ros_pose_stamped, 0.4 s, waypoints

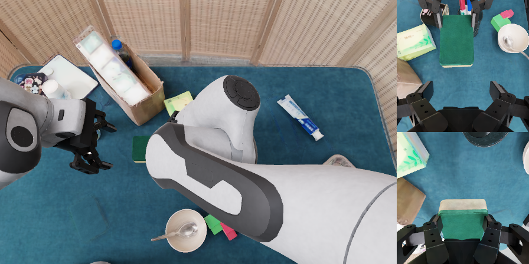R 364 70 211, -1 44 -90, -100 -6 -2, 55. L 346 203 246, 3 -44 -90, -100 -5 0, 85. Camera 161 -7 865, 36 -1 -93, 4 -100 2
right_pose: {position: {x: 0.3644, y: 0.0704, z: 0.2111}, orientation: {x: -0.711, y: 0.665, z: 0.161, w: 0.161}}
right_gripper: {position: 0.0552}
left_pose: {position: {x: 0.3462, y: 0.2027, z: 0.2461}, orientation: {x: 0.707, y: -0.670, z: 0.167, w: 0.156}}
left_gripper: {position: 0.0846}

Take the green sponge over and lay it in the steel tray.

right_pose: {position: {x: 0.3513, y: -0.0188, z: 0.2272}, orientation: {x: -0.736, y: 0.634, z: 0.180, w: 0.155}}
right_gripper: {position: 0.0147}
left_pose: {position: {x: 0.3393, y: 0.2379, z: 0.2916}, orientation: {x: 0.726, y: -0.680, z: 0.076, w: 0.070}}
left_gripper: {position: 0.0850}
